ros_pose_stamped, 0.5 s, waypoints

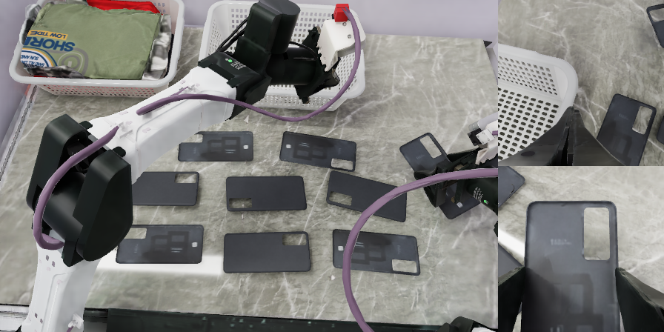R 327 -345 88, 83 39 -39, 46 -88 8, 76. L 447 -143 190, 29 -90 -33, -95 -25 -16, 1. Camera 9 12 702, 46 0 -89, 1 -100 0
right_pose: {position: {x: 0.3274, y: -0.3453, z: 0.0884}, orientation: {x: -0.805, y: -0.220, z: -0.542, w: 0.097}}
right_gripper: {position: 0.0756}
left_pose: {position: {x: 0.4470, y: -0.1427, z: 0.1903}, orientation: {x: 0.618, y: -0.533, z: 0.494, w: 0.299}}
left_gripper: {position: 0.0012}

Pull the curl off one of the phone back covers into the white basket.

right_pose: {position: {x: 0.2834, y: -0.4402, z: 0.0506}, orientation: {x: -0.842, y: -0.021, z: -0.539, w: -0.014}}
right_gripper: {position: 0.0628}
left_pose: {position: {x: 0.5451, y: -0.0477, z: 0.1777}, orientation: {x: 0.800, y: -0.285, z: 0.501, w: 0.168}}
left_gripper: {position: 0.0000}
